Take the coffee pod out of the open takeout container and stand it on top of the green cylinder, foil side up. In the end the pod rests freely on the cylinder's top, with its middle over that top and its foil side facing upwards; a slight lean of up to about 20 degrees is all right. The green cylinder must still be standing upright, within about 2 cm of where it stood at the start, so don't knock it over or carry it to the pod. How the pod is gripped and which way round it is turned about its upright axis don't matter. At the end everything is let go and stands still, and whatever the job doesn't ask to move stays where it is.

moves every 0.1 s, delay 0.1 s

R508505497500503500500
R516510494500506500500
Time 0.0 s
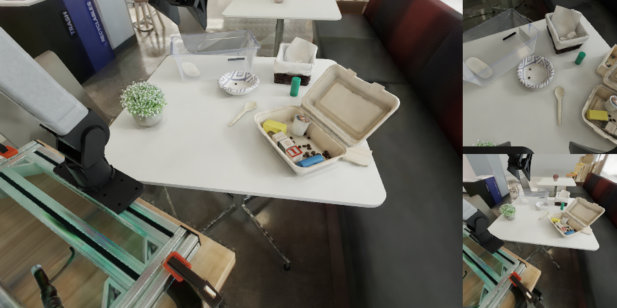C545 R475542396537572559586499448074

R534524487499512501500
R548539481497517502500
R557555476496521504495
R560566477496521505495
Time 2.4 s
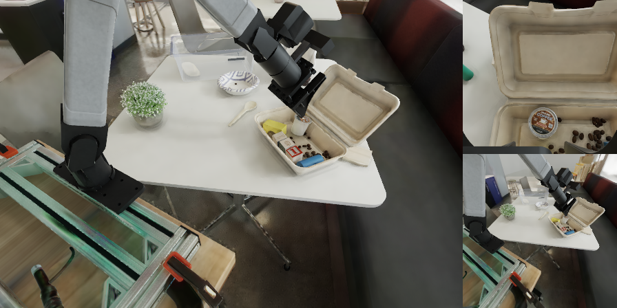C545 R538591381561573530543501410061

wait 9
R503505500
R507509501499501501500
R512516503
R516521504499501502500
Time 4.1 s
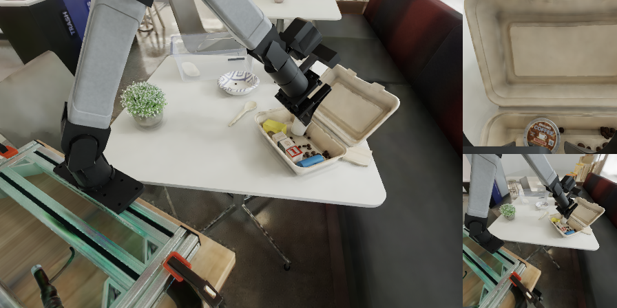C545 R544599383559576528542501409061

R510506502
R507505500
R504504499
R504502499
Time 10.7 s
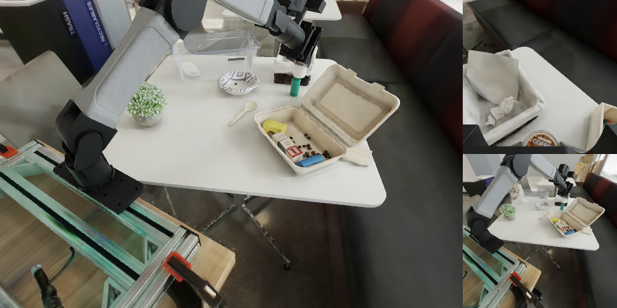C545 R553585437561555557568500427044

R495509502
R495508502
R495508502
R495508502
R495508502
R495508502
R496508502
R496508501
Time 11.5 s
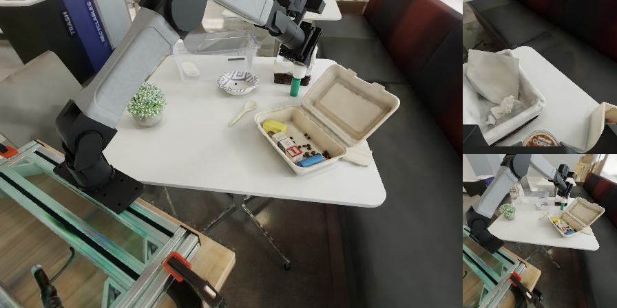C545 R553585438561556557569500427044

R497508500
R499506499
R500502499
R502498500
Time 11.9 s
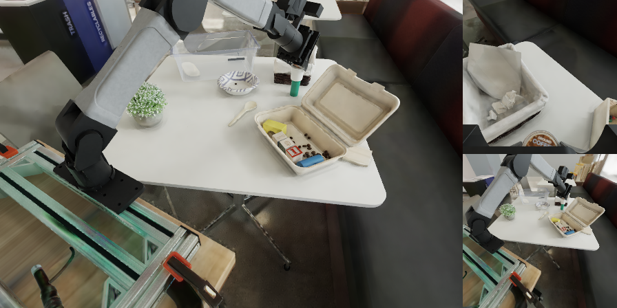C545 R552588438559557557569500428044

R501498500
R501498500
hold
hold
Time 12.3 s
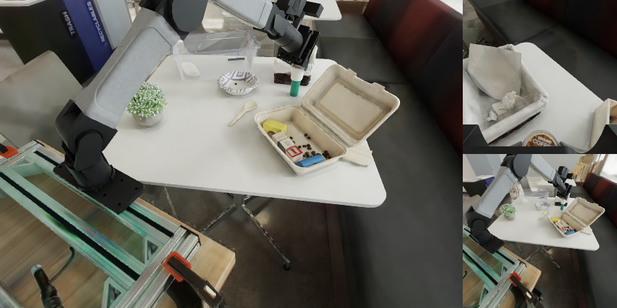C545 R552588438559557557569500428044

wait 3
R501499500500501500530
R501499500500501500530
R501499500499501500524
hold
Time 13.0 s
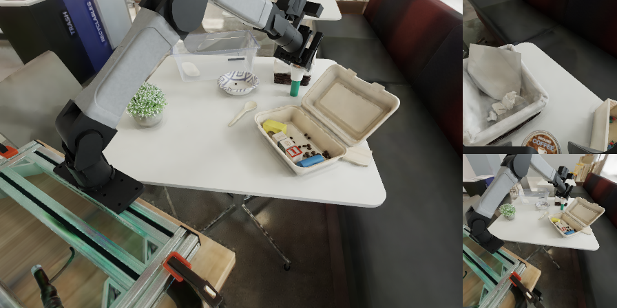C545 R552588438559557557569500428072

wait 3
R497496498
R494493495500500501500
R486484487
R478474479
R474458476
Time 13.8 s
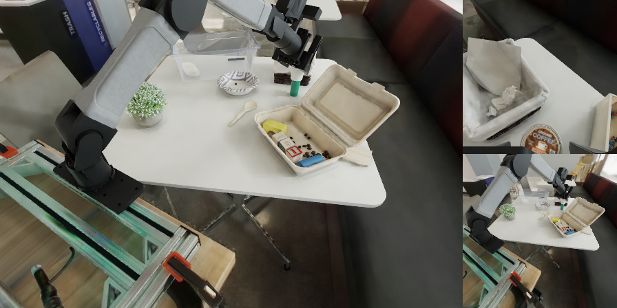C545 R547593434556562554569500428074

R479434479504500496500
R487428487506500494500
R491437491506500494500
R493459493504500496500
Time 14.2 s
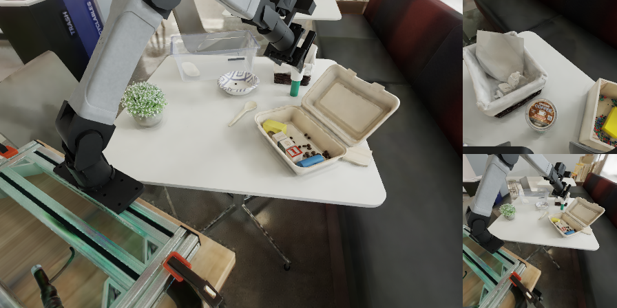C545 R543582430557560555569500428074

R493480492
R494489493
R495487494
R496484495
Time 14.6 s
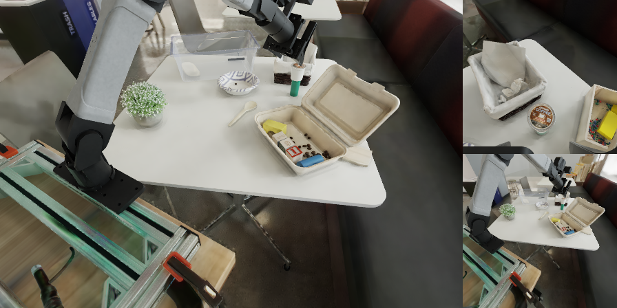C545 R542579429558559556569500428074

R497483496
R500480498502500498500
R501484499
R501494499
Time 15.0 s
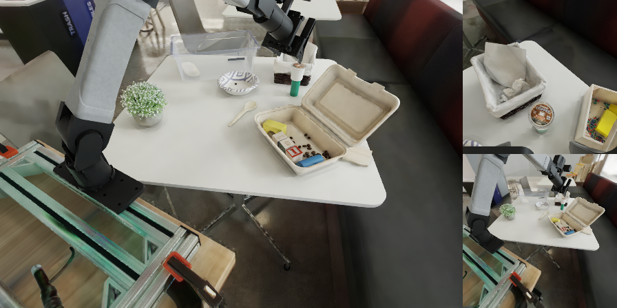C545 R541575428559558557569500428074

R500503499
R500506499
R500506499
R500506500
R499506500
R500506500
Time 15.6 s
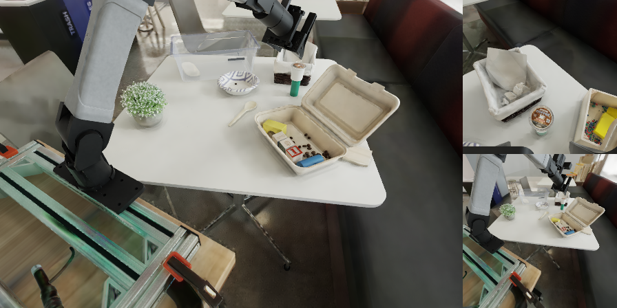C545 R541573428559557557569500428074

R500505500
R501504500
R501504501
R501504501
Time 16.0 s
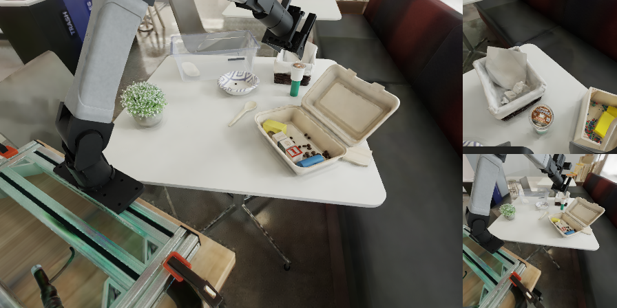C545 R541573428559558557569500428074

R501503501
R501503501
R501503501
R501503501
R501503501
R501503501
R500502501
hold
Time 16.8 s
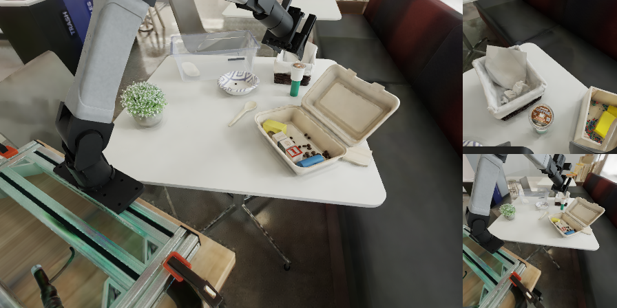C545 R541574428559558557569500428074

hold
hold
hold
hold
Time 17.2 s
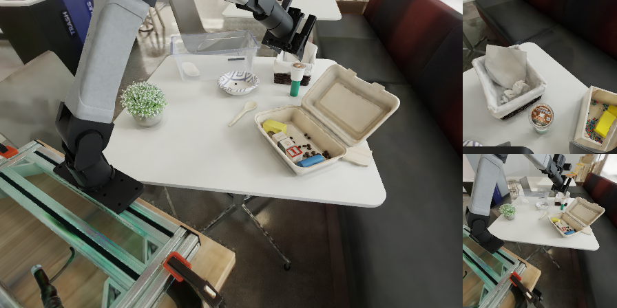C545 R541574428559558556569500428074

hold
hold
hold
hold
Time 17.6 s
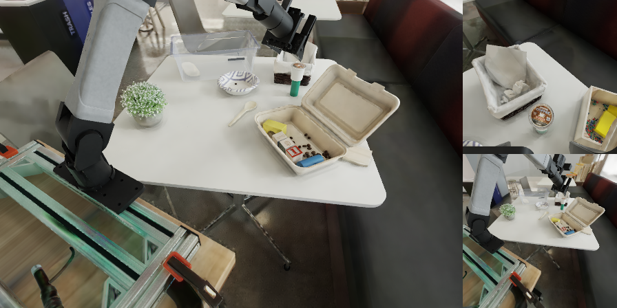C545 R541574428559558556569500428074

hold
hold
hold
hold
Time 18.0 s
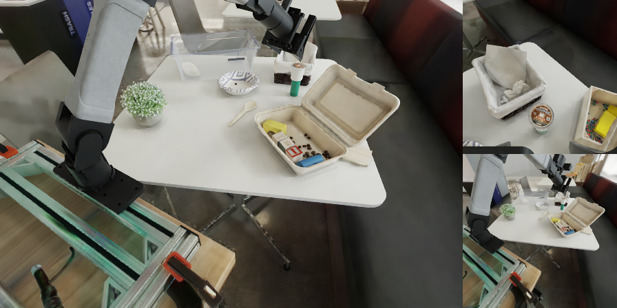C545 R541574428559558556569500428074

done
